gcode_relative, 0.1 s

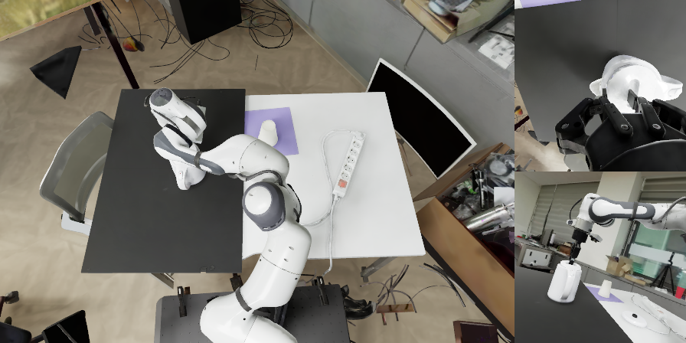R 694 221 195, 12 0 -99, -98 13 -12, 42. Camera -34 -22 1359, 45 -3 -89, -6 -100 0

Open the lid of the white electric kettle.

G91 G1 X-2.0 Y0.2 Z3.0 A-0.4 B-2.7 C0.0 S32.1
